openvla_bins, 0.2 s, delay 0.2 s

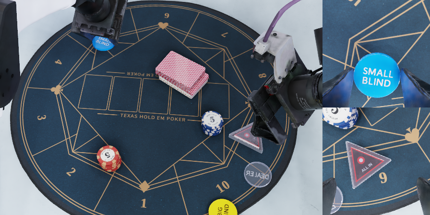R 196 9 778, -54 6 84, 62 -64 45, 86. L -125 -157 930, 13 6 99, 97 21 -14, 49. Camera 731, 0 -56 -83

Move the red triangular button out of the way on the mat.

127 131 134 128 128 126 255 126 131 136 129 128 127 22
